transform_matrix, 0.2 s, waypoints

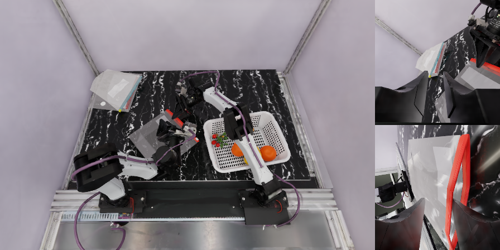R 401 85 52, -23 85 -48, 35 -39 -85, 44. L 266 114 223, 99 10 10, 14 -72 -68, 27. Camera -176 13 948, 51 1 -86, 0 -100 -1
right matrix: 0.907 0.351 -0.232 0.401 0.366 -0.388 0.846 0.085 0.207 -0.852 -0.481 0.052; gripper: 0.044
left matrix: 0.000 0.140 0.990 0.266 -0.682 -0.724 0.102 0.114 0.731 -0.675 0.095 0.223; gripper: 0.027

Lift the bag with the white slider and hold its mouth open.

right matrix: 0.914 0.344 -0.215 0.404 0.354 -0.415 0.838 0.086 0.199 -0.842 -0.501 0.046
left matrix: -0.005 0.142 0.990 0.266 -0.688 -0.718 0.100 0.114 0.725 -0.681 0.101 0.223; gripper: 0.026
